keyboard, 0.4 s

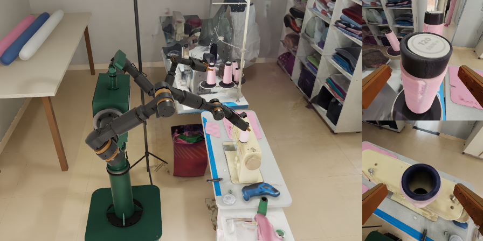R 331 991 1401, 63 70 33, 47 0 -88, 72. L 203 1000 2135, 90 35 26, 27 0 -96, 72. Camera 1310, 0 56 83, 100 0 0

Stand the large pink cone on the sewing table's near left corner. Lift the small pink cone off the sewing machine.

R> d3 f3 w2 L> d4 f2 w1 x1
